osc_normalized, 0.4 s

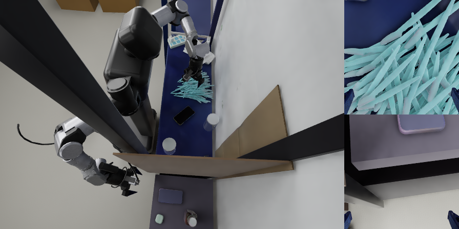R 28 -552 57, 63 -11 -77, -14 -99 3, 101. L 327 157 123, -4 -23 -97, -77 62 -11, 102. Camera 235 -549 1176, -3 39 -92, 100 8 0

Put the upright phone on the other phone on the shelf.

[-0.046, 0.633, 0.164, 0.029, -0.092, 0.082, -0.95, 0.013, 0.536, 0.057, 0.080, -0.065, 0.063, -1.00]
